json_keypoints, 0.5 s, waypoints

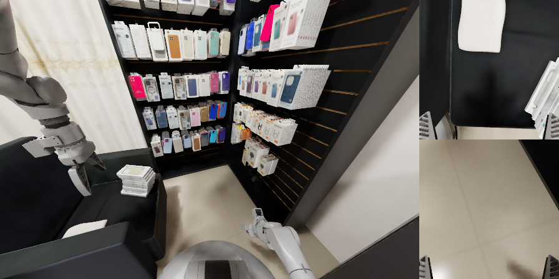R 420 -229 -168, 48 0 -88, -1 -100 -1, 119. L 375 485 315, 0 0 -100, 95 31 0, 119. Base. Head 0 30. Camera 38 24 692, 87 0 -50, 0 -100 -1
{"right": {"points": [363.1, -229.1, -62.6, 421.0, -159.4, -167.5, 419.3, -298.2, -168.8]}, "left": {"points": [374.9, 484.4, 434.5, 441.1, 505.9, 314.6, 308.9, 463.3, 314.5]}, "base": [0.0, 0.0, 0.000], "head": [-0.002, 0.524]}

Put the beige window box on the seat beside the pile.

{"right": {"points": [363.4, -229.1, -62.4, 421.3, -159.4, -167.3, 419.6, -298.2, -168.6]}, "left": {"points": [374.8, 484.6, 434.5, 441.0, 506.2, 314.6, 308.8, 463.6, 314.5]}, "base": [24.9, -1.6, 0.000], "head": [0.000, 0.524]}
